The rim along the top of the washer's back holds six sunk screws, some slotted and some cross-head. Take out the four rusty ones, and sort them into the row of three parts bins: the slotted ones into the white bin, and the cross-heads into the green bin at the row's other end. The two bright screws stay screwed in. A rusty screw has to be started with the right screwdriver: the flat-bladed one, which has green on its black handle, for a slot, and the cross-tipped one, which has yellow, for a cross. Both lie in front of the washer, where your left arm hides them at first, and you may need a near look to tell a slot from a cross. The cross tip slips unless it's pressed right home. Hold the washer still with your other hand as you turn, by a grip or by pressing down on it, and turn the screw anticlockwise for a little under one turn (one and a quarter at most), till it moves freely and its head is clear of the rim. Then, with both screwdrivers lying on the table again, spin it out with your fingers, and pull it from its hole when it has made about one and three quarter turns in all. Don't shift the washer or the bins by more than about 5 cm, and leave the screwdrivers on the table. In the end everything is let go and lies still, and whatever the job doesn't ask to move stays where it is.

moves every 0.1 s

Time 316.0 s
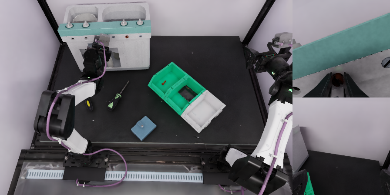C562 R596641376477519595597502523086 L443672418495499600596528505013

L499503497503501410490
L499503497503502409490
L500503497503502409490
L500503497503502409490
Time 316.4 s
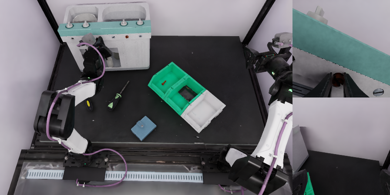C562 R596641376477519595597502523086 L442672418494499600586449504013

L500503497503502409490
L501503497504503409490
L501502495502502432490
L501502494501502456490
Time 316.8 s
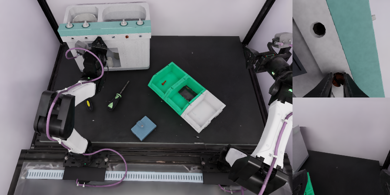C562 R596641376477519595597502523086 L442672417494499600534406501013

L502501492500501476490
L502501490500501488490
L502501491499501494490
L502501492499501496490
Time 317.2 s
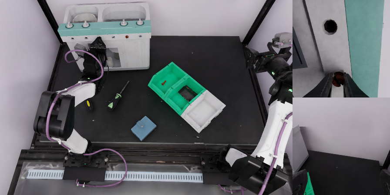C562 R596641376477519595597502523086 L442672417494499600515401500013

L501501492
L502501493
L502501494
L501501495
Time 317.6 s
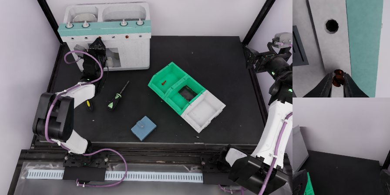C562 R596641376477519595597502523086 L442672416494499600514401500013

L500501497
hold
hold
hold
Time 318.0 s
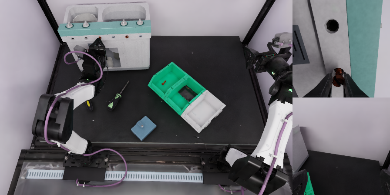C562 R596641376477519595597502523086 L442672415494500600513401501013

hold
L500501494
L500501488
L500501483
L500501482
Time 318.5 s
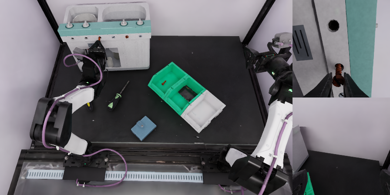C562 R596641376477519595597502523086 L442672411493500600513401501013

L506502475499501502490
L512504467498503504490
L514505464497504505490
L525505474495507511490
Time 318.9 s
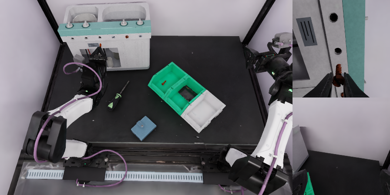C562 R596641376477519595597502523086 L445671400496499600514401500013

L535508487492510516490
L531513497491509516490
L535516501490510519490
L537508503492512521490
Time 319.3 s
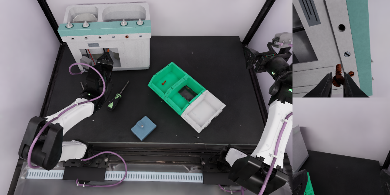C562 R596641376477519595597502523086 L454675397504507600526404506013

L547503504493515523490
L553503504493518524490
L553507504493518525490
L552511504493519526490
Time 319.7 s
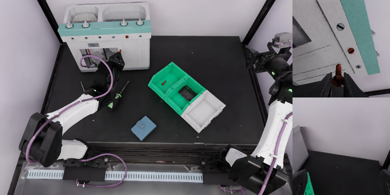C562 R596641376477519595597502523086 L467675396516515598544411507013

L553511503494520526490
L554510502495521526490
L554509501496522526490
L554508500496523525490
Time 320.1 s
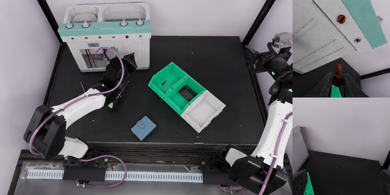C562 R596641376477519595597502523086 L481677396528525593563423502013

L553509500497523525490
L553509500498524525490
L553511498498524525490
L553511497499525524490
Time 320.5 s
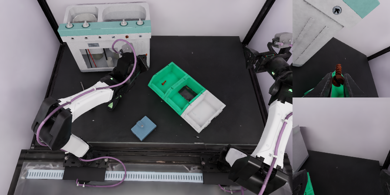C562 R596641376477519595597502523086 L495679396539535585577437490013

L553513491498524522490
L551516485498523521490
L543515484498519518490
L541517480497517516490
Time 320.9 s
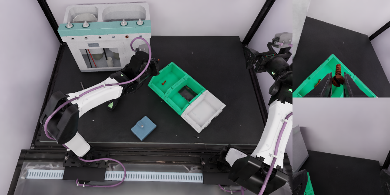C562 R596641376477519595597502523086 L508682392547544577584451477013

L539518478497516515490
L541518475496515515490
L533515482497512512490
L532515482497512512490
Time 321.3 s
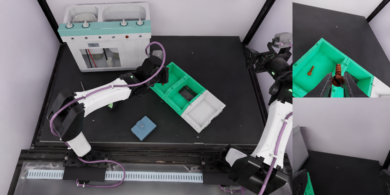C562 R596641376477519595597502523086 L518686384551553568586460467013

L531516482498511512490
L536517478497513513490
L531515482498511511490
L530515482498511512490
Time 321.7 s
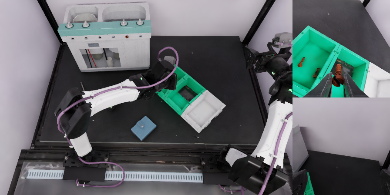C562 R596641376477519595597502523086 L527690377552560561585467459013

L529516482498511512490
L536517478498513514490
L529516482499511511490
L529518481498511512490
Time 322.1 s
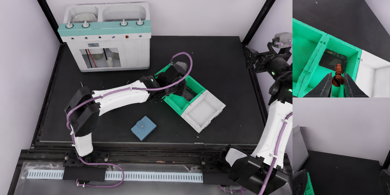C562 R596641376477519595597502523086 L535693371553565555583473452013

L527519481498511513490
L535518478498513514490
L527516482499511511490
L526519479498512512490
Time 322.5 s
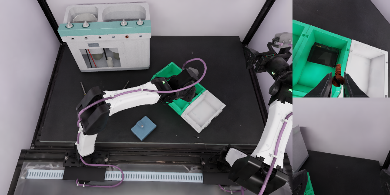C562 R596641376477519595597502523086 L545697364551571548580480444013

L525521479498512513490
L534520476498514513490
L538524472498516514490
L536529468497517515490
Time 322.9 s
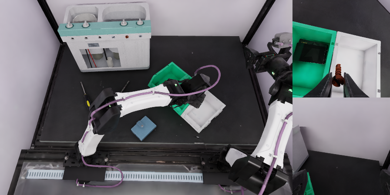C562 R596641376477519595597502523086 L554701358549576542575487435013

L534530470496517516490
L527538480496514515490
L522545488495511513490
L510540493495508510490
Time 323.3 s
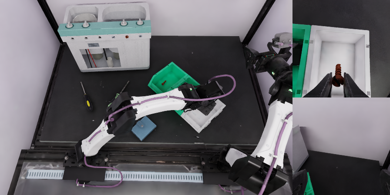C562 R596641376477519595597502523086 L564709353545582536569494428013

L507540498495506508490
L507534501496505506490
L510530504497504503490
L509524503497504503490
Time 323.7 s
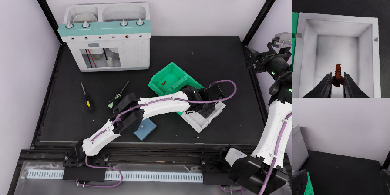C562 R596641376477519595597502523086 L565718352540585533568496427013

L508524502497504502490
L509519503497503501490
L509518504497503501490
L509518505498503500490
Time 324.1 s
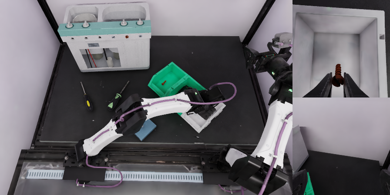C562 R596641376477519595597502523086 L566722353539586531567496426013

L508518505498503501490
L507517505498503501490
L507518506497502501490
L507518505497502500490
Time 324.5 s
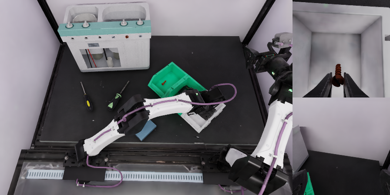C562 R596641376477519595597502523086 L567725353538587531567497426013

L506514505497502500490
L505511504498502500490
L505509503498502500514
L505509503498502500510
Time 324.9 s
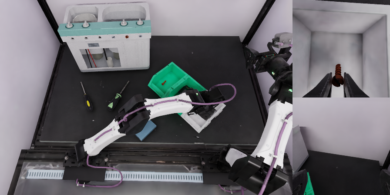C562 R596641376477519595597502523086 L567726354538587531567496426018

L505508503498503500508
L505509503498502500500
L503510502
L500508501
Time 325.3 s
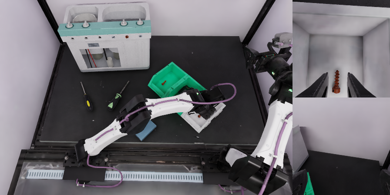C562 R596641376477519595597502523086 L568728355538587530567496426022

L500503499
L500498499
L501497499
L500497499
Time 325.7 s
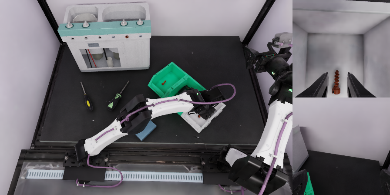C562 R596641376477519595597502523086 L568729355539588529566495425022

L500497500
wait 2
L495485496501500499500
L492470492502500498500
L488456489502500497500
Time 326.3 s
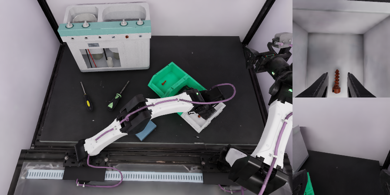C562 R596641376477519595597502523086 L567728354538588528566495425022

L485441487503500495500
L481432492506501493504
L476434495508501493500
L469450506511503495500
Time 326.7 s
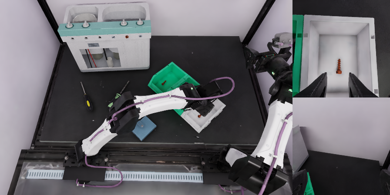C562 R596641376477519595597502523086 L561711352543585531565494424025

L467464518514503496500
L466473527516504496500
L476479527514502496500
L477475531516502495500
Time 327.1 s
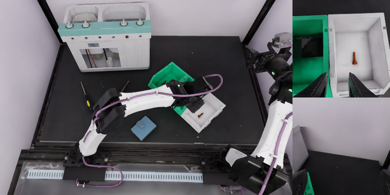C562 R596641376477519595597502523086 L551706357544582536562501421025

L478471530517503494500
L471470531519504494500
L477471526516503494500
L477469529517502494500
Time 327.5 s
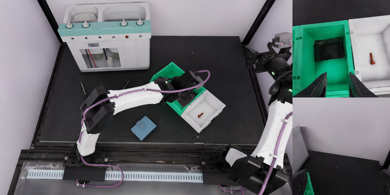C562 R596641376477519595597502523086 L543702364547577543559509420025

L477470529518503495500
L470473530519503497500
L475476526516502497500
L476472527518502497500
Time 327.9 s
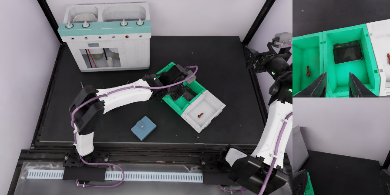C562 R596641376477519595597502523086 L534698371549571551556519419025

L476472526519502497500
L469474528520502498500
L474476525517501498500
L474473527518501498500
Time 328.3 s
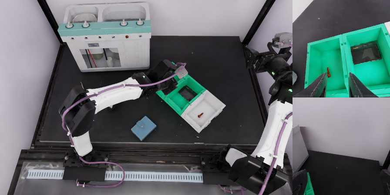C562 R596641376477519595597502523086 L526694379549564558554530421025

L475472526519502499500
L469473527520502500500
L474476522516501499500
L475474522517501499500
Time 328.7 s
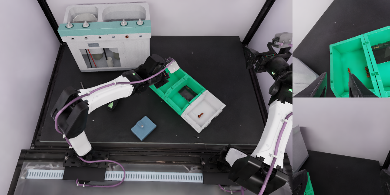C562 R596641376477519595597502523086 L517689387548557566553542426025

L475474522518501500500
L470475525520501501500
L476478520516501500500
L475476518519500502500
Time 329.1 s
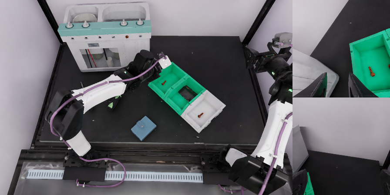C562 R596641376477519595597502523086 L508685394545550574551553433025

L475475515522499505500
L470477513525496508500
L466476514527493510500
L464475515528490511500
